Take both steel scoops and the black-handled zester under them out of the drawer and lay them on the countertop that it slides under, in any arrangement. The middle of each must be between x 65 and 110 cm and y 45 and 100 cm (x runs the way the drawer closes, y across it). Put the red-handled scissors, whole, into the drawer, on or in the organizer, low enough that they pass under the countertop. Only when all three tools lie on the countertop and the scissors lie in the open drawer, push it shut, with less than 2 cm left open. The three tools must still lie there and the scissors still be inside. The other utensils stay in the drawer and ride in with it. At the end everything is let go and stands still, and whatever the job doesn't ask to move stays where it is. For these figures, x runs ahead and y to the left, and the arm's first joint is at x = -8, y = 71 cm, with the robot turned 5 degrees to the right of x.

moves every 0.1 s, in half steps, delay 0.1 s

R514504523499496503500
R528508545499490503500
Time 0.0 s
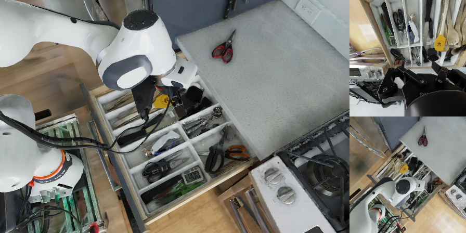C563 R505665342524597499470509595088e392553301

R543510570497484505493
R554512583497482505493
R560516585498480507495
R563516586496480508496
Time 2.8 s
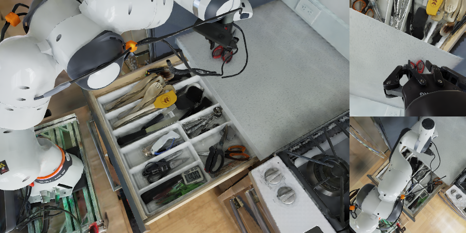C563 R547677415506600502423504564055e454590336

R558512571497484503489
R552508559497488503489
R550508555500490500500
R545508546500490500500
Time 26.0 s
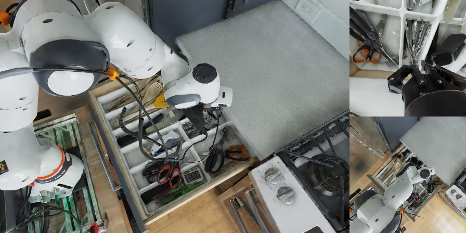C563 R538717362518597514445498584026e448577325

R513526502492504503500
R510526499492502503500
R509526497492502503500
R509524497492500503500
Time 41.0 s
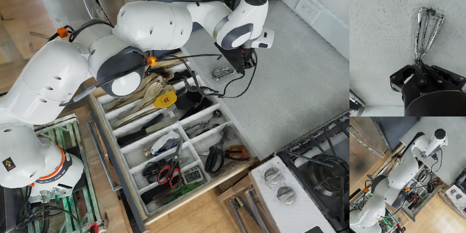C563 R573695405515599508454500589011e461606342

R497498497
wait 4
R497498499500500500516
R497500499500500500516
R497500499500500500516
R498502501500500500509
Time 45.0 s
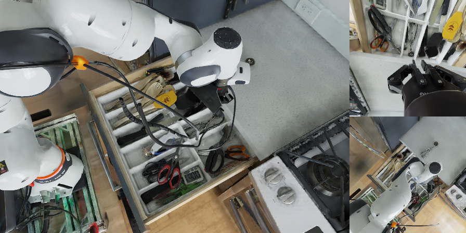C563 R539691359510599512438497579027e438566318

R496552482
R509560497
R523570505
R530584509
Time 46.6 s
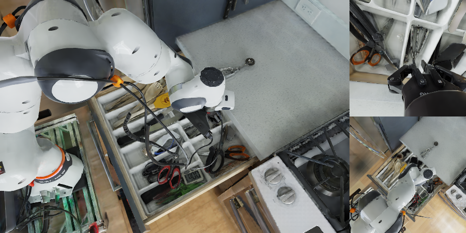C563 R536721357510599512438497578027e451578323

R536526513
R536520513
R536514513
R534510512
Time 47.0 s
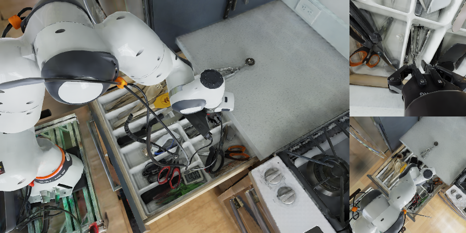C563 R537723358510599512438497578027e453580323

R534508512
R529508511
R522508507
R512504504
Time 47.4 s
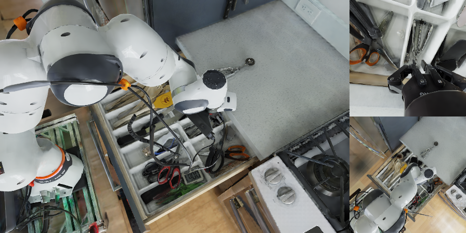C563 R540724359511599513438497578027e454581323

R505502503
hold
R498496501
R496496499
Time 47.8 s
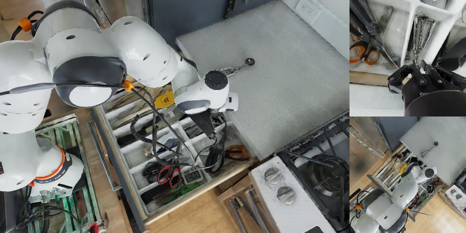C563 R541725359511599513438497578027e455582323

R495496497
R495496497
R495496497
R495496497
R495496497
R495496497
R495496497
R495496497
R495496497
R495496497
R495498497
R497498499
hold
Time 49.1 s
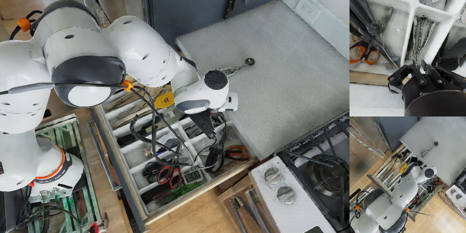C563 R541724359511599513438497578027e455582323

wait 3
R503518503501498502500
R506530504501496504500
R506542506503494503500
R509540508
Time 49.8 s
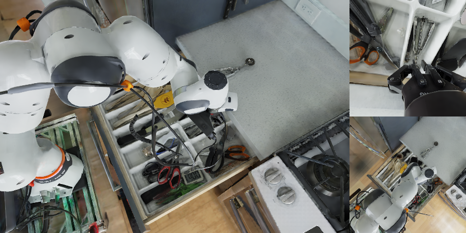C563 R540726359510599513437496577027e455583323

R513540508
R520538510
R522536514
R522536514
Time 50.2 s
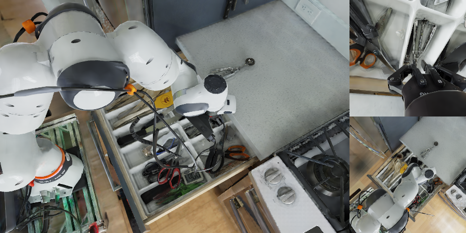C563 R539729359509599514436495577027e457584323

R522532514
R523532513
R523532513
R523530511
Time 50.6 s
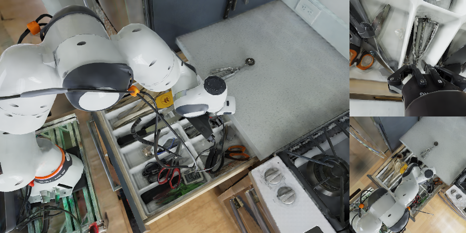C563 R539731359509599514436495577027e458586323

R521526512
R520522510
R520520510
R520518510
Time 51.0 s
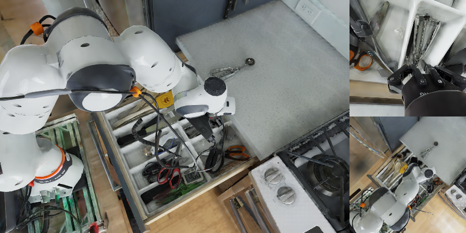C563 R540733360509599514436495577027e459587324

R518516509
R515516508
R512512504
R508508504
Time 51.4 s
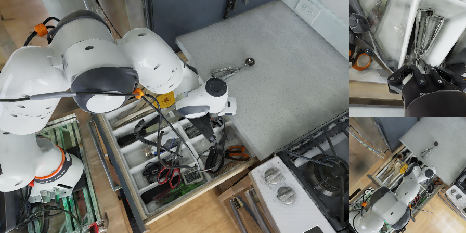C563 R542735360509599514436495577027e460589324

hold
hold
R497496499
R497496499
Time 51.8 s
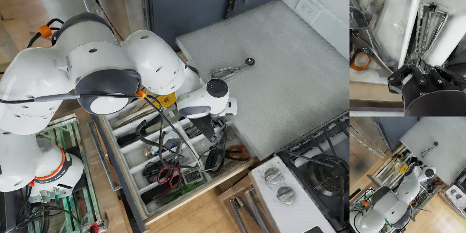C563 R542735361509598515436495577027e461590324

R495496497
R495496497
R495496497
R495496497
R495496497
R495496497
R495496497
R495496497
R495496497
R495496497
R497496499
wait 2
R499500498498500501473
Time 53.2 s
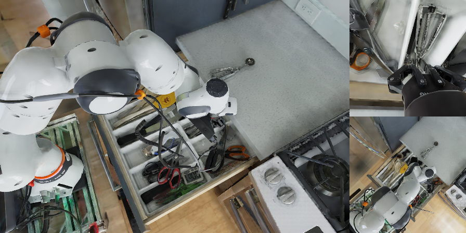C563 R542735361510598515436495577027e461590324

R500502500498500501473
R500502500498500501475
R500502500498500501485
R500502500498500501489
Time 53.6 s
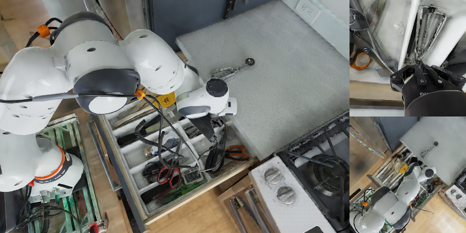C563 R542735361510598515436495577010e461589324

R500502500498500501490
R500502500498500501490
hold
hold
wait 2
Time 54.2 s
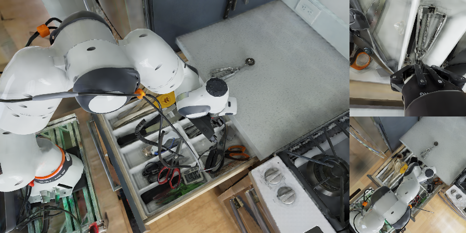C563 R542735361510599514436495576010e460589324

hold
hold
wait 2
R497478499499502503490
R497454497497502505490
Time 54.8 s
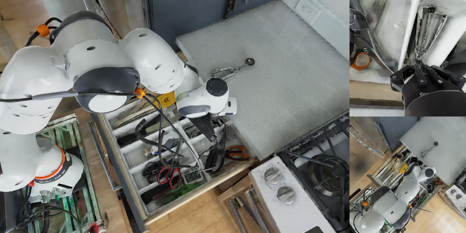C563 R541734361508599514436495577010e459588324

R494430496496500506490
R497410497494500506490
R487408492494500506490
R476416485494500506490
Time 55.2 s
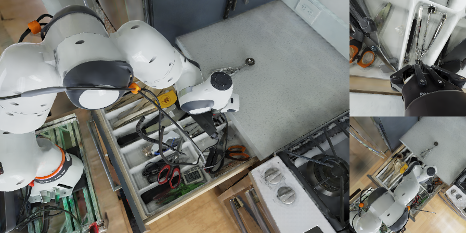C563 R541725360504599511437494577010e456584324

R453432474495500504490
R432446462495500504490
R420452457495500504490
R418448456495498504490
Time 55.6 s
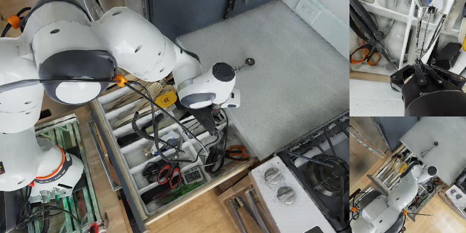C563 R534718356501600508437494577010e450577322

R434432467496500501490
R449418475497502497490
R472394486500504494490
R485376494502506493490
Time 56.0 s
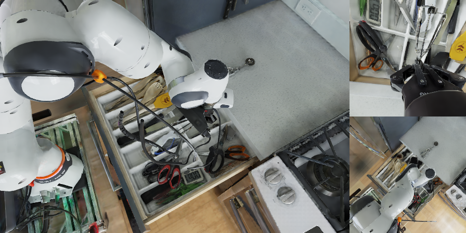C563 R527707352500600506438495579010e441568318

R499366503501508491490
R508362504501508491490
R521382512501508491490
R534402520501506491490
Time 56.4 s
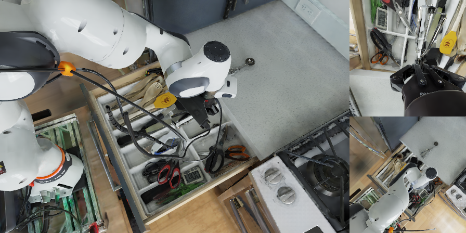C563 R528688353503600507442496581010e433563315

R557432531501506491490
R577454541502506493490
R569476536500504494490
R579494541501504496490
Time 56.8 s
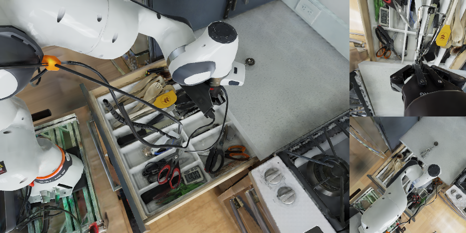C563 R534680357506600508445497583010e431562315

R589506546499504496490
R602510552500504494490
R587510544
R589512546501504496490
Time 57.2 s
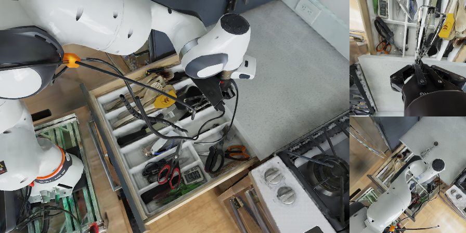C563 R545681363508599508447498585010e438567318

R593510549501504496490
R603508554500504494490
R588508546
R593510549501504496490
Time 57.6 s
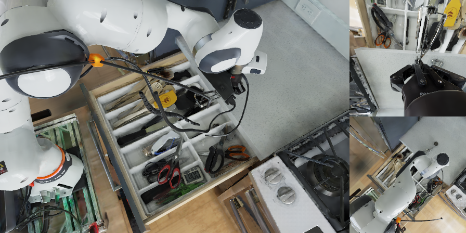C563 R554681368509599507449498586010e445572322

R597510549501504496490
R607508555500504494490
R589508546500504494490
R593512549500504494490
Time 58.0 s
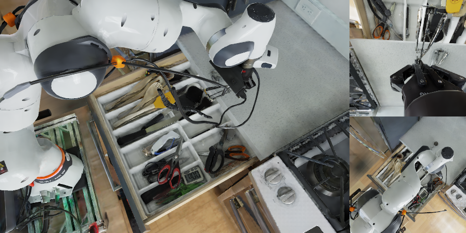C563 R564681374511599507451499587010e452580325

R595514550501504496490
R589512546503504495490
R589526544502504493490
R583538539502504493490
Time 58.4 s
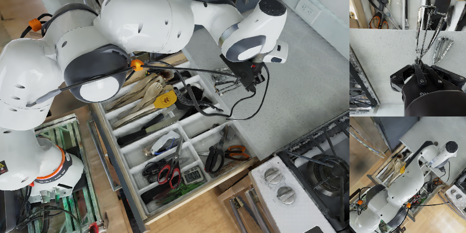C563 R573682379512599507454499589010e458589329

R567536530
R555540524
R544538519
R537536515
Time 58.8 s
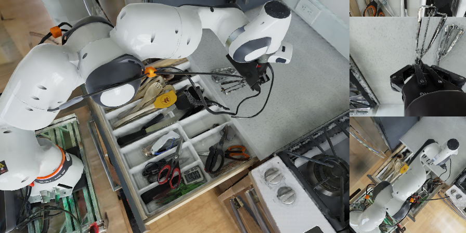C563 R579688382513599507455500589010e463598331

R532532512
R529528509
R526518508
R523516507
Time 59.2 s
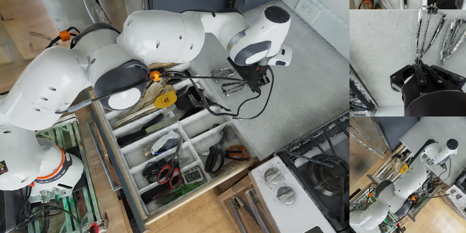C563 R581692383513599507455500589010e465602332

R521518506
R520520504
R520522504
R520516504
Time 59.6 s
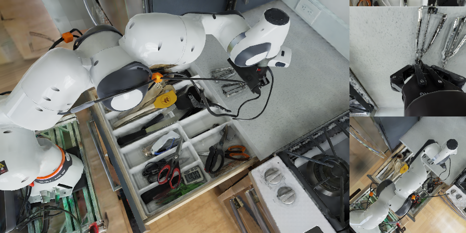C563 R581694383513599507455500589010e465604332

R520510504
R520506504
R520504504
R518504504
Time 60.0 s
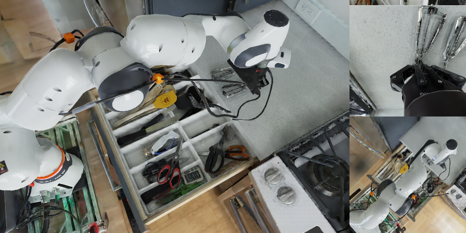C563 R581695384513599506455500589010e466605332

R518506502
R513504502
R511504501
R506500500
